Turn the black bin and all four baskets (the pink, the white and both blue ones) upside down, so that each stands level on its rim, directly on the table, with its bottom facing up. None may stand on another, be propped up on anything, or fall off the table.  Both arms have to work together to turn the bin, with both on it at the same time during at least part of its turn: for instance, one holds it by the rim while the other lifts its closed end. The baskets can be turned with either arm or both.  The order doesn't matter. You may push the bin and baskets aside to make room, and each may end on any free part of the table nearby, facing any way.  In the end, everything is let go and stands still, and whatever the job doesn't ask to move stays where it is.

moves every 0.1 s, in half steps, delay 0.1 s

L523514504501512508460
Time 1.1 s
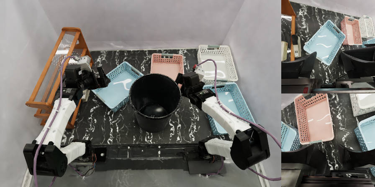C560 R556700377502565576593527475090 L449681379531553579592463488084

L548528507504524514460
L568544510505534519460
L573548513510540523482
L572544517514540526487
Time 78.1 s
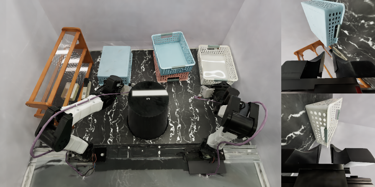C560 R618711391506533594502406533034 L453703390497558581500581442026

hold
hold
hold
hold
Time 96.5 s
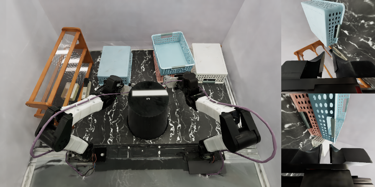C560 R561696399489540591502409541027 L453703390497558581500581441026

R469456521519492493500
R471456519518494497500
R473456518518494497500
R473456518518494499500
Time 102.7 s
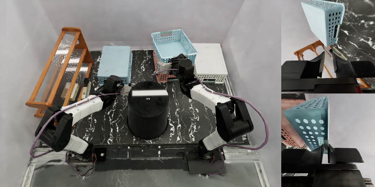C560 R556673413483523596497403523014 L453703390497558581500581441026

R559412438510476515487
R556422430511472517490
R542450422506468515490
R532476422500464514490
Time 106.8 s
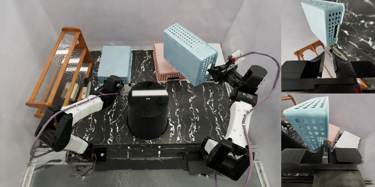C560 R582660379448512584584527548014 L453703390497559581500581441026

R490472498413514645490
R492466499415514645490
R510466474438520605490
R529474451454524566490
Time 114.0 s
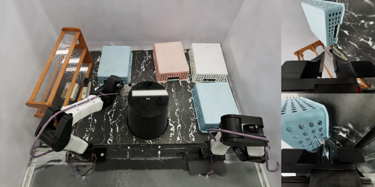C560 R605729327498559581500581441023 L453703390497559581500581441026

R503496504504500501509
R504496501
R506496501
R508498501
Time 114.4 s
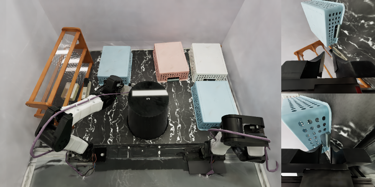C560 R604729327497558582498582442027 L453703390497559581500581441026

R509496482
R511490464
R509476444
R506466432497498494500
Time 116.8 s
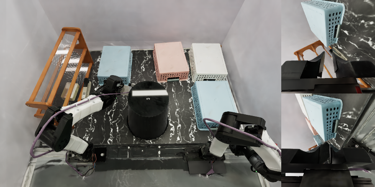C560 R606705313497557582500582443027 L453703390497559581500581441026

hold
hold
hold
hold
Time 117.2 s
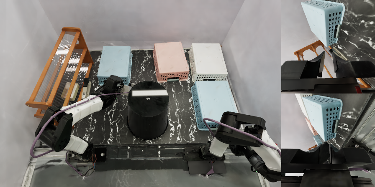C560 R606705313497557582500582442027 L453703390497559581500581441026

hold
hold
hold
hold
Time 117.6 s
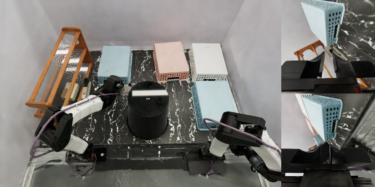C560 R606705313497557582500582442027 L453703390497559581500581441026

hold
hold
hold
hold
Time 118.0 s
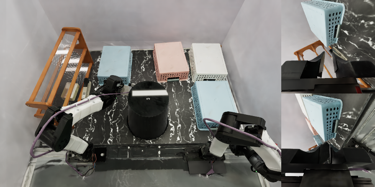C560 R606705313497557582500582442027 L453703390497559581500581441026

done
